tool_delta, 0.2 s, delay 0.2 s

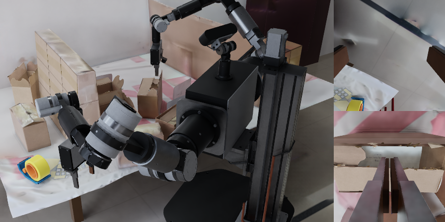R -54 966 2044, 0 100 0, -10 0 -99, 1. L -273 897 1094, 1 100 0, -47 0 -88, 74. Base. Head -22 47. Camera 1191, 0 51 86, 100 0 0

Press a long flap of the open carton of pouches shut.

R555500524500499500499 L500500500 B500500497
